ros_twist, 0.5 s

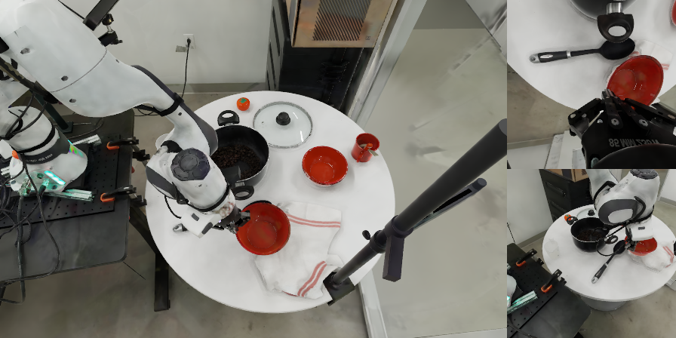R 503 -310 148, 19 -4 -98, 98 -10 19, 1. Camera 500 -614 939, 10 52 -85, 98 -18 0

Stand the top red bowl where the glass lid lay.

twist: {linear: {x: -0.138, y: -0.120, z: -0.077}, angular: {x: 0.00, y: 0.01, z: 0.00}}
gripper: {position: 0.000}
